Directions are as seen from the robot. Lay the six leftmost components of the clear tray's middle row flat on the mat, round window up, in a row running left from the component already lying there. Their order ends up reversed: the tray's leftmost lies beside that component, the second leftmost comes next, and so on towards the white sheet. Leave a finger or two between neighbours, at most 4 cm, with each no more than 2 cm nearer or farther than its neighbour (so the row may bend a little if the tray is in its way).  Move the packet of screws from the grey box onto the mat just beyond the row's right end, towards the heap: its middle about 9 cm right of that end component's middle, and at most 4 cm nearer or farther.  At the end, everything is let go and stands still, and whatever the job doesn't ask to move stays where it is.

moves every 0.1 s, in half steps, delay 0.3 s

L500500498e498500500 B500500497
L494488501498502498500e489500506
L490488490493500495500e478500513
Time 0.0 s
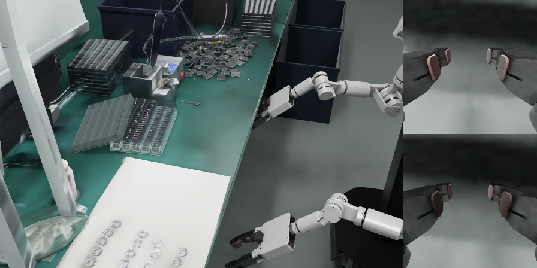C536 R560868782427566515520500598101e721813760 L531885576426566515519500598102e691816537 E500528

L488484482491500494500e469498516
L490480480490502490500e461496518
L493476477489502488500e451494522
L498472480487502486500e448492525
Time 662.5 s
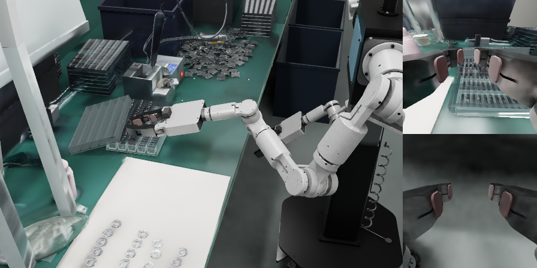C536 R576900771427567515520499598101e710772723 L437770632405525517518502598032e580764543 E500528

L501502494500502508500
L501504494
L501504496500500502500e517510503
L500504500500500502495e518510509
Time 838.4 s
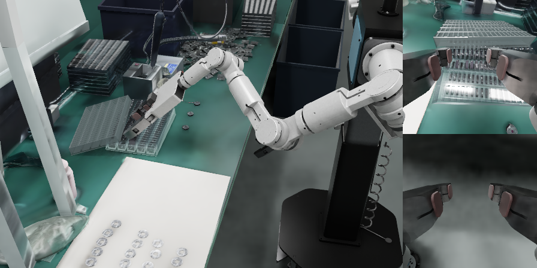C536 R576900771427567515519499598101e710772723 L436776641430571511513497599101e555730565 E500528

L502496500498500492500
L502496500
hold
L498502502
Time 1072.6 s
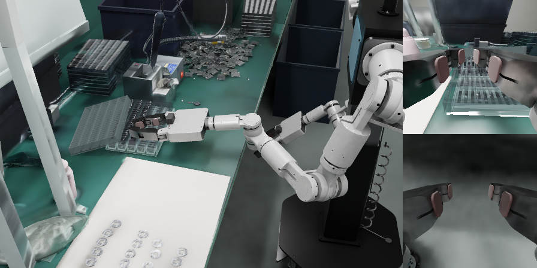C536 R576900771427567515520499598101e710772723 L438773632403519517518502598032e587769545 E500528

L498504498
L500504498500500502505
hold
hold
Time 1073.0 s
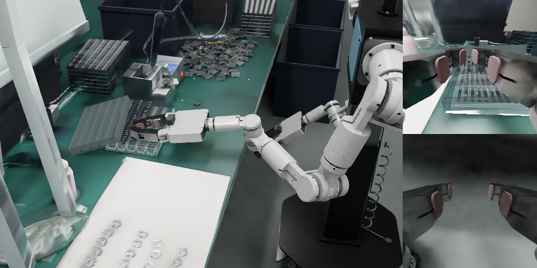C536 R576900771427567515520499598101e710772723 L438774632403519517518502598032e588769545 E500528

hold
hold
hold
L500500498500500500506
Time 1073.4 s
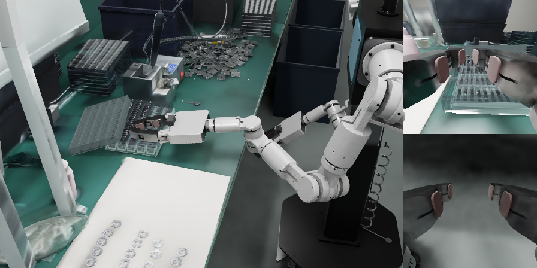C536 R576900771427567515520499598101e710772723 L438774632403518517518502598026e588769544 E500528

hold
hold
hold
hold
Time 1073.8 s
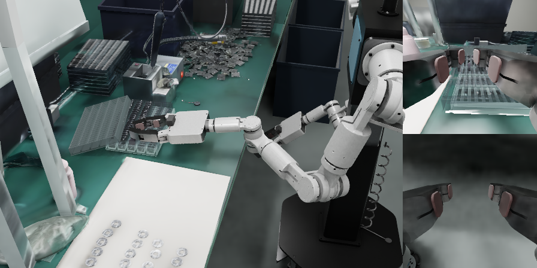C536 R576900771427567515520499598101e710772723 L438775632403518517518502598031e588769544 E500528

L500500500500500500505
L500500500500500500505
hold
hold
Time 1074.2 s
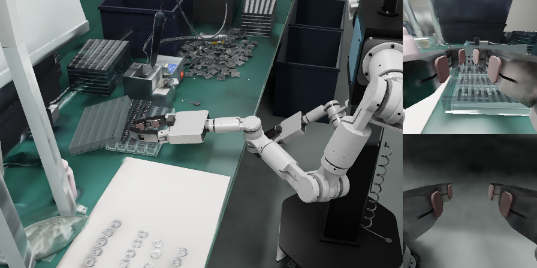C536 R576900771427567515520499598101e710772723 L438775632403518517518502598033e588769544 E500528

hold
L500500500500500500505
L500500500500500500505
hold
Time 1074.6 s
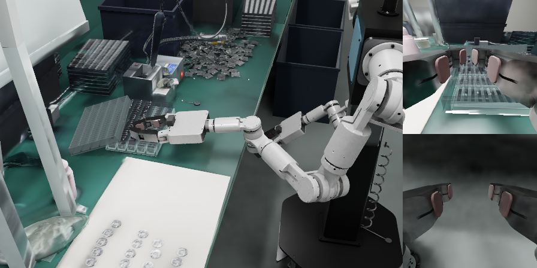C536 R576900771427567515520499598101e710772723 L438775632403518517518502598028e588769544 E500528

hold
hold
L500500500500500500505
L500500500500500500505
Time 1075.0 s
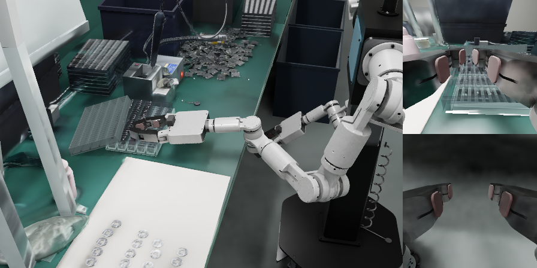C536 R576900771427567515520499598101e710772723 L438775632403518517518502598026e588769544 E500528

hold
hold
hold
hold
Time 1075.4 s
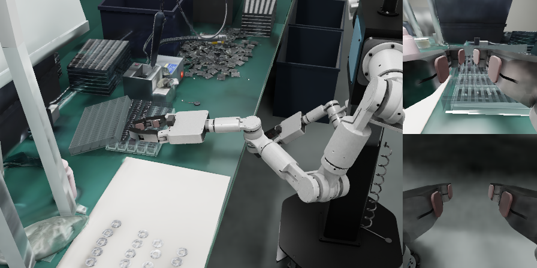C536 R576900771427567515520499598101e710772723 L438775632403518517518502598028e588769544 E500528

L500500500500500500505
hold
hold
hold
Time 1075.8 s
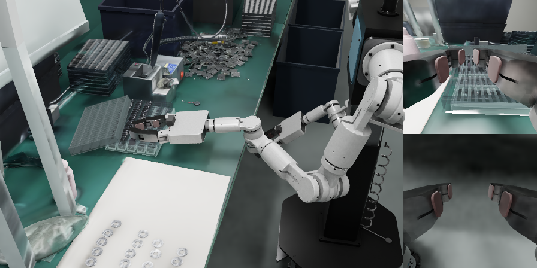C536 R576900771427567515520499598101e710772723 L438775632403518517518502598032e588769544 E500528

hold
L500500500500500500505
L500500500500500500505
hold
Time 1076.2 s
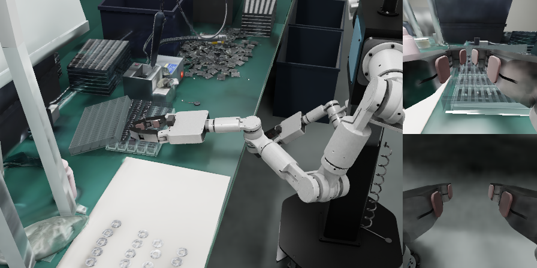C536 R576900771427567515520499598101e710772723 L438775632403518517518502598029e588769544 E500528

hold
hold
hold
L500498500500500500505
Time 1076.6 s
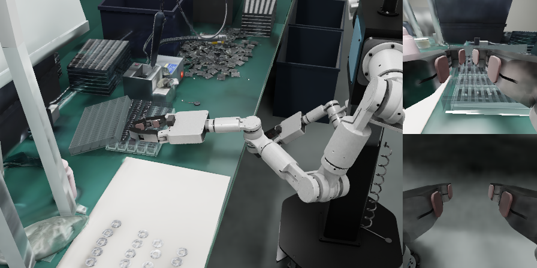C536 R576900771427567515520499598101e710772723 L438775632403518517518502598025e588769544 E500528

hold
hold
hold
L500500502500500500505
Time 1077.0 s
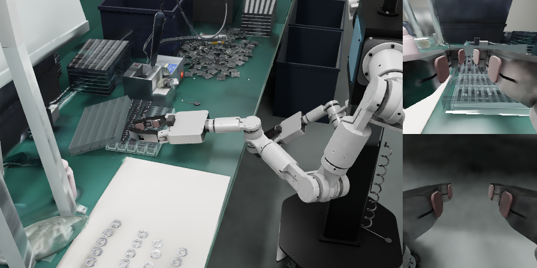C536 R576900771427567515520499598101e710772723 L438775632403518517518502598026e588769544 E500528

L500500500500500500505
hold
hold
hold
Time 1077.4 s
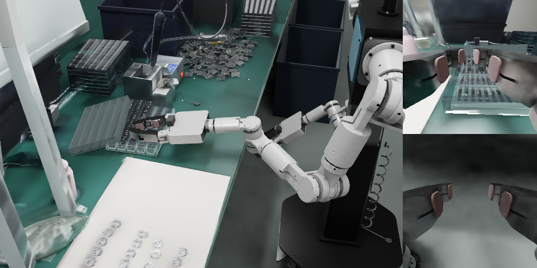C536 R576900771427567515520499598101e710772723 L438775632403518517518502598032e588769544 E500528

L500500502500500500505
hold
hold
hold
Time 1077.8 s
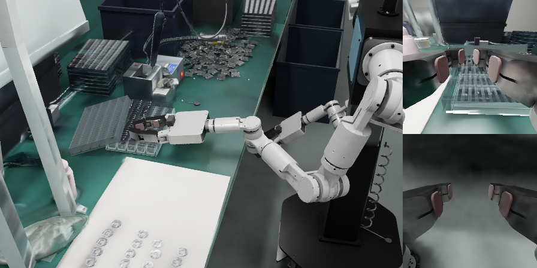C536 R576900771427567515520499598101e710772723 L438775632403518517518502598033e588769544 E500528

hold
L500500500500500500505
hold
hold
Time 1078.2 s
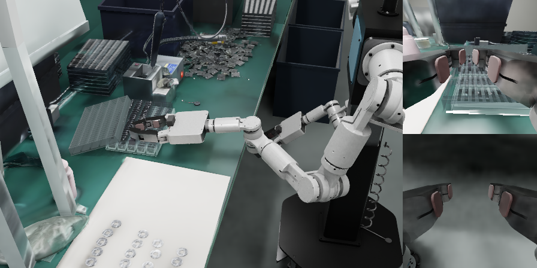C536 R576900771427567515520499598101e710772723 L438775632403518517518502598032e588769544 E500528

hold
hold
L500500500500500500505
hold
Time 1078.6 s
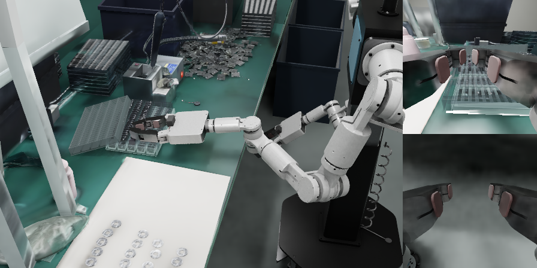C536 R576900771427567515520499598101e710772723 L438775632403518517518502598026e588769544 E500528

L498502500
L498504502
L498504502
L498504500500500500506
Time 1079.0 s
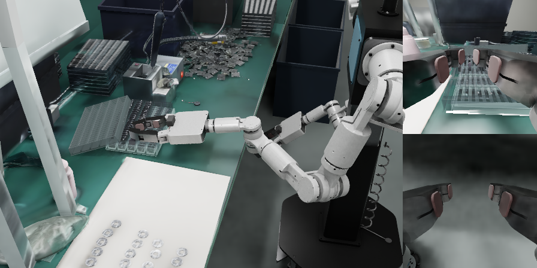C536 R576900771427567515520499598101e710772723 L438775632403518517518502598026e588769544 E500528

L498504500
L500504500
L500504500
L498504500500500500505
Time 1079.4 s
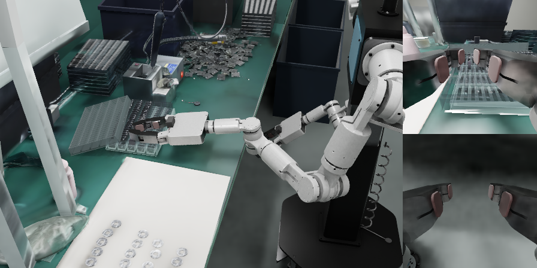C536 R576900771427567515520499598101e710772723 L437776632403518517518502598029e588769545 E500528

L498504498500500500505
L500504500
L500506500
L498506500
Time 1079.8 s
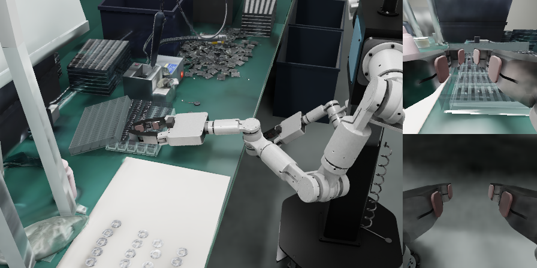C536 R576900771427567515520499598101e710772723 L437777632403518517518503598029e588769545 E500528

L498504500500500500505
L500502500
L500504500
hold
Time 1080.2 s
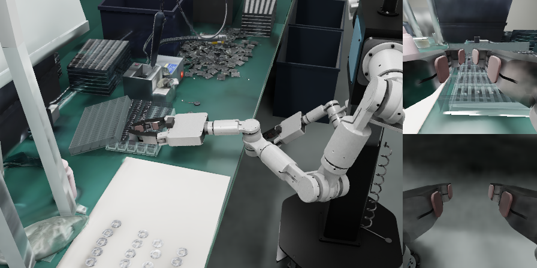C536 R576900771427567515520499598101e710772723 L437777632403517517518503598030e588769545 E500528

hold
hold
hold
hold
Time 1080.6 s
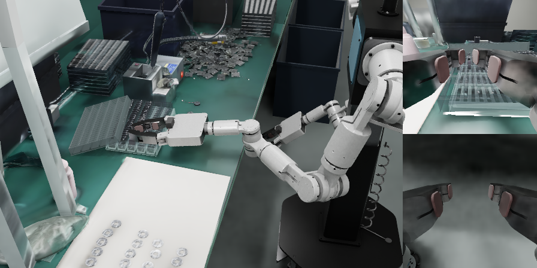C536 R576900771427567515520499598101e710772723 L437777632403517517518503598029e588769545 E500528

hold
L500500500
L500498498
hold
L500500500
L498500500500500500494
L498500500500500500494
hold
L498500500
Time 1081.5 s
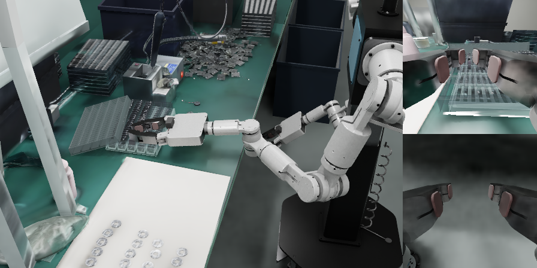C536 R576900771427567515520499598101e710772723 L437777632403517517518503598023e588769545 E500528

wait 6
L498496502
L496494503
L498494502
L500496500
L500496500
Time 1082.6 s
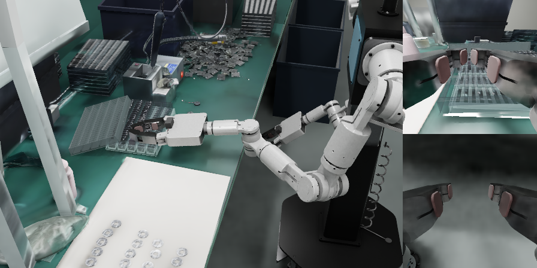C536 R576900771427567515519499598101e710772723 L436777632403518517518502598021e588769545 E500528

L500496500
L500494500
L500494500
L500494500
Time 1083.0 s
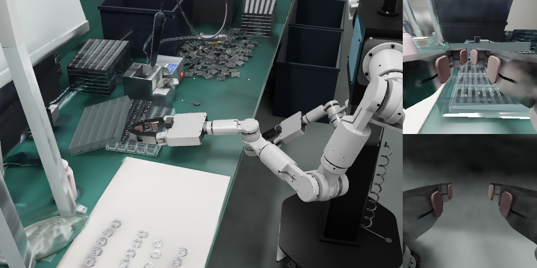C536 R576900771427567515519499598101e710772723 L436777632403518517518502598021e588769545 E500528

L500494500
L500494500
L500492500
L500494500
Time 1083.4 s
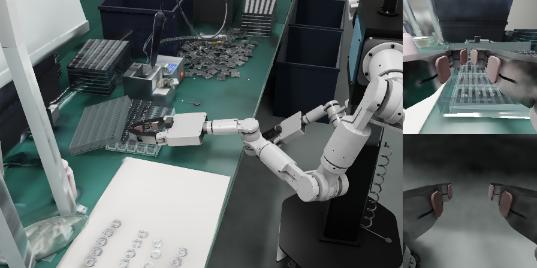C536 R576900771427567515519499598101e710772723 L436777632403518517518503598021e588769545 E500528

hold
hold
hold
L504490507498500490540
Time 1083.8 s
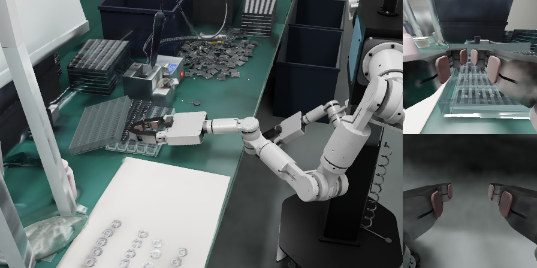C536 R576900771427567515519499598101e710772723 L436776632403519517518503598021e587769545 E500528

L509482513498498482540
L510472518500498482516
L507482515502500487500
L502486520502500489523
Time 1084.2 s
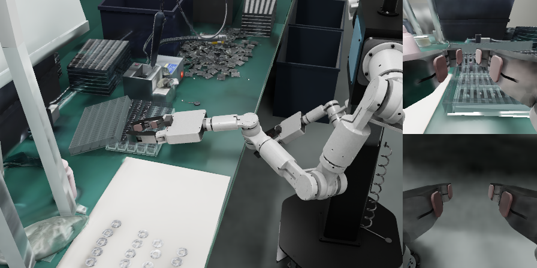C536 R576900771427567515519499598101e710772723 L437775632405526515517503599063e586768548 E500528

L500496520501500485523
L500492522502500487505
L500492520500498490500
L500494520500498490500
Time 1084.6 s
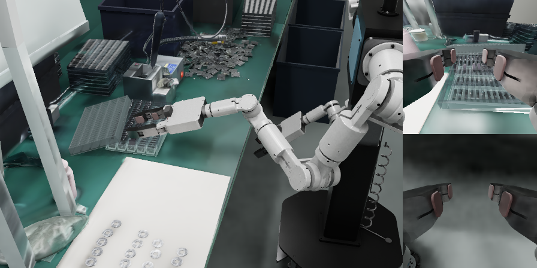C536 R576900771427567515519499598101e710772723 L438773637408536516517500599086e581764555 E500528

L501496518502500489520e471472516
L501498516502500489520e469470508
L500496510500500490505
L500496510500500492500
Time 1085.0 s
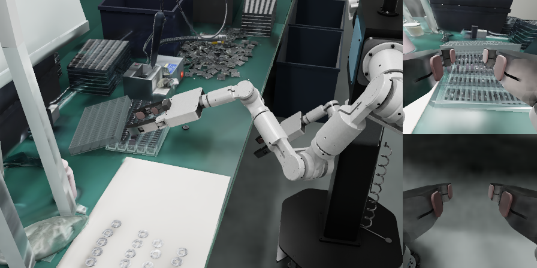C536 R576900771427567515519499598101e710772723 L439772641411543515516498599096e577759561 E500528

L500496510501498494500
L502498510499498494500
L502498510499500494500e475474499
L502498508501500494500e472474493
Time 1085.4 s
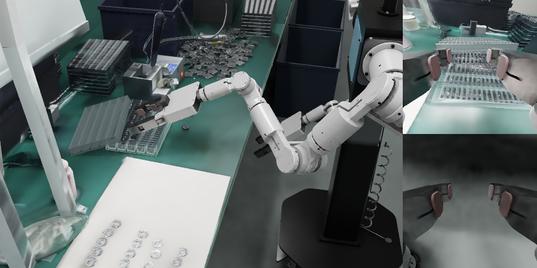C536 R576900771427567515519499598101e710772723 L439772643414549515515497599102e572754563 E500528

L498496502
L501498504
L503500504499500496500
L503502504e485484499
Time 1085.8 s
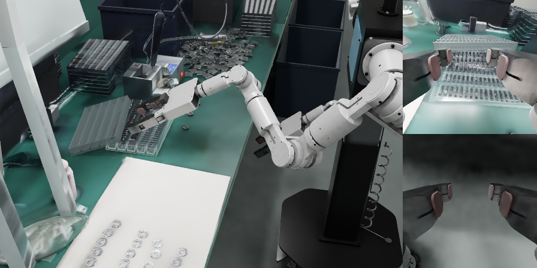C536 R576900771427567515519499598101e710772723 L439771645416552514515496599101e569750565 E500528

L504498507502500498500e487486496
L503500504
L503502504500500498500
L502502502499500496500
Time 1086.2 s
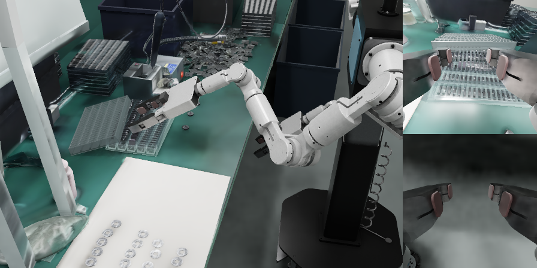C536 R576900771427567515519499598101e710772723 L440772646417554515515496599101e567749565 E500528

L503500504
L503500506502500498500
L500502502e489488498
L494498501e487486496
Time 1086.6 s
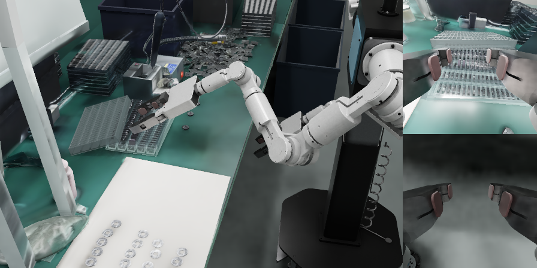C536 R576900771427567515519499598101e710772723 L440773646418556514514496599101e566747565 E500528

L494496499
hold
hold
hold
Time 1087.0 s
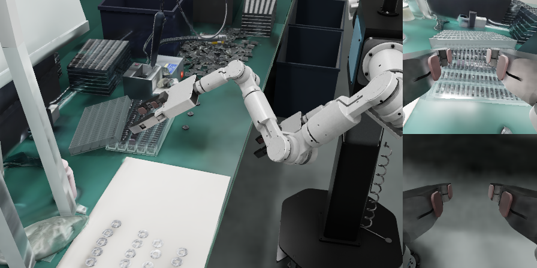C536 R576900771427567515519499598101e710772723 L440773646419557514514495599101e565746565 E500528

hold
L500502500
L498506498
L498506498
L498504498
L498504500
L500506500
L500506500
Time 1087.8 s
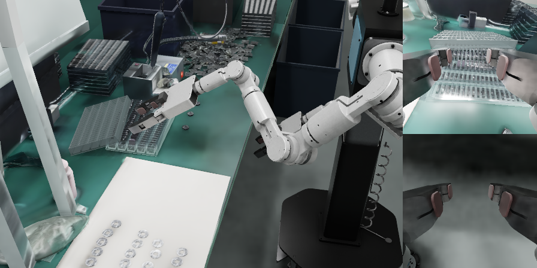C536 R576900771427567515519499598101e710772723 L440773646419557514514495599101e565746565 E500528

L500504500
L500504500
L500506500
L500506500
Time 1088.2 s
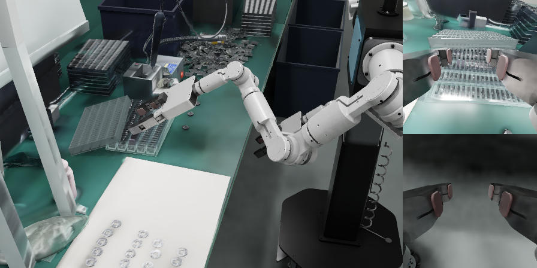C536 R576900771427567515519499598101e710772723 L439774646419557515514495599101e565746565 E500528

L500504500
L500504500
L502506500
L502504500
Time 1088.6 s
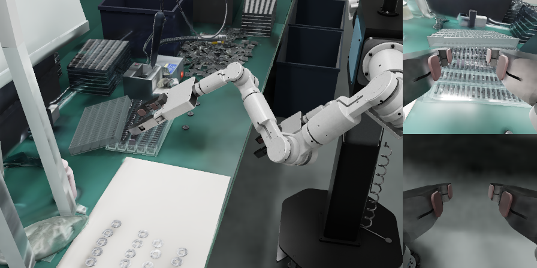C536 R576900771427567515519499598101e710772723 L439775646419557515514495599101e566747564 E500528

hold
hold
hold
L498502500
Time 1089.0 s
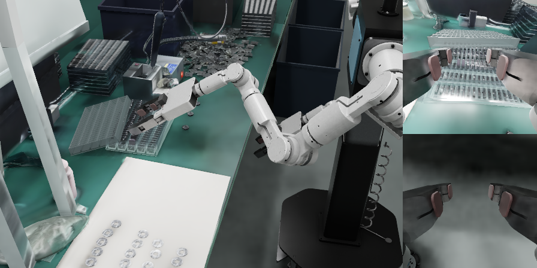C536 R576900771427567515519499598101e710772723 L439775646418556515514495599101e566747564 E500528

L496504501
L496502501
L496502499
L496502501
L496502501
hold
L498502500
